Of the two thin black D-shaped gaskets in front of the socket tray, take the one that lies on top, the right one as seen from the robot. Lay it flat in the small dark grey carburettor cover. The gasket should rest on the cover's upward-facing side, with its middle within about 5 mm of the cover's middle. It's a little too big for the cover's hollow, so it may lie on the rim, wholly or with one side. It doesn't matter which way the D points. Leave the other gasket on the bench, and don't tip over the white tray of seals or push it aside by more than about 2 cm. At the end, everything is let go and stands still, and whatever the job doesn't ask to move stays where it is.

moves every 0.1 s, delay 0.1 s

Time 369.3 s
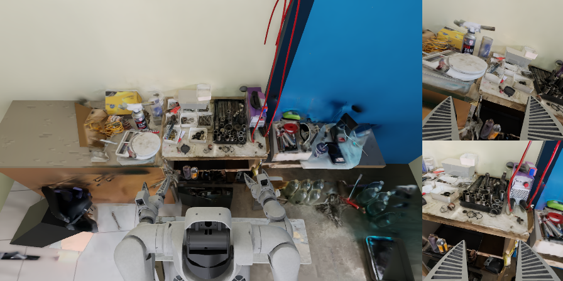C557 R552793390488556582596486524083e558768248 L430790381501540592595470512119e443733219

R481510526494488495490
R489504521495492496494
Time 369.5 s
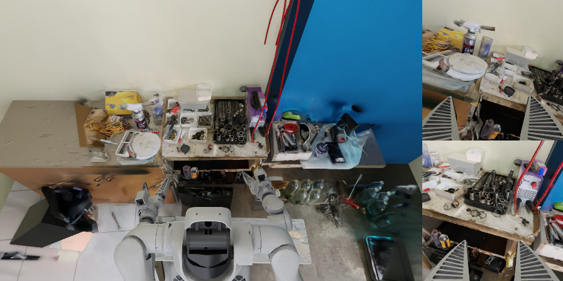C557 R548796394483561577594485532071e563773258 L430790381501540592595470512119e443733219

R496500511497497498500e558494540
R488507513492494497489e585481570
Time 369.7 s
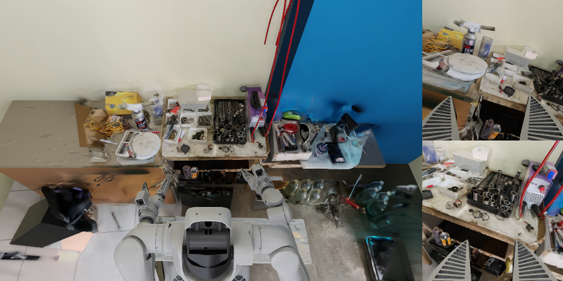C557 R545796397480561577592486535071e569775265 L430790381501540592595470512119e443733219

R490512524488491492489e601467600
R494509523489491492495e591465594
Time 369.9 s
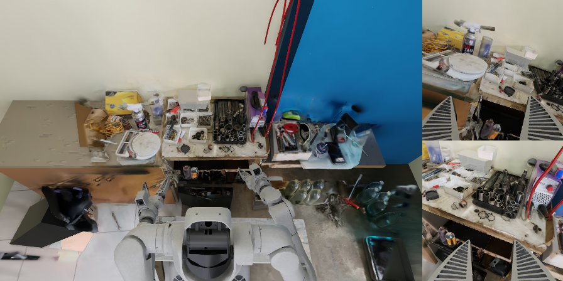C557 R542798398477563574591487539059e577774272 L430790381501540592595470512119e443733219

R497510530487489489490e582458610
R496511538485487488490e570450621
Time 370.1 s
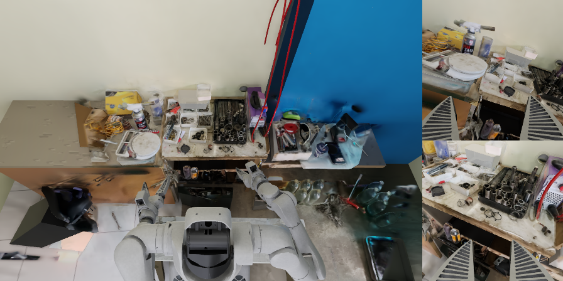C557 R537801400474568569588487546055e587771283 L430790381501540592595470512119e443733219

R506506536488490488495e555451600
R513502544490491487490e537451595
